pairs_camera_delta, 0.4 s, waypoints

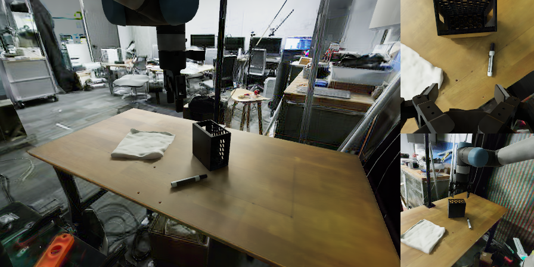R -77 -86 605, -1 90 44, 40 41 -82, 85. Camera 425, 1 -90 -44

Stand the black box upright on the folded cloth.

position x=+82 y=+3 z=+129 rotation rx=+0.1 ry=-2.1 rz=-0.7
